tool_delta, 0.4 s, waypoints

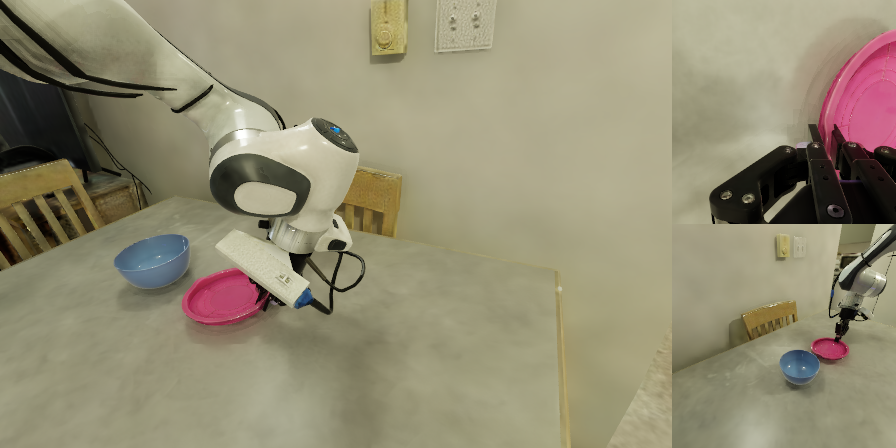R -159 388 468, -45 88 17, -77 -48 42, 11. Camera 424, -3 46 89, 100 8 0

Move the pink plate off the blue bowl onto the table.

R490494514497496498489
